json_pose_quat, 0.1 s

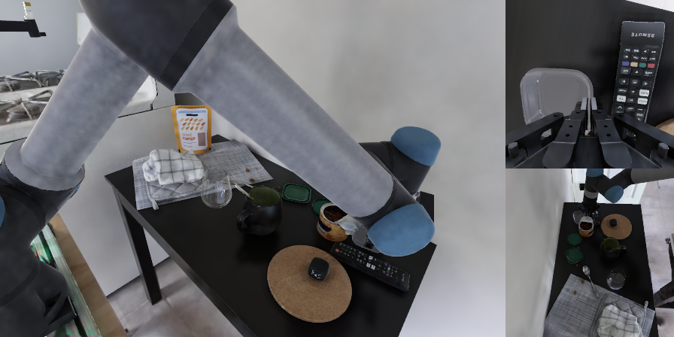R 631 -356 40, 12 4 -99, -95 -29 -13, 3. Camera 109 -445 515, 61 58 -54, 71 -70 5
{"arm": {"position": [0.631, -0.356, 0.040], "rotation": [0.052, -0.802, 0.594, -0.038], "gripper": 0.003}}

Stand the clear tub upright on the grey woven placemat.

{"arm": {"position": [0.633, -0.360, 0.049], "rotation": [0.052, -0.803, 0.592, -0.038], "gripper": 0.000}}
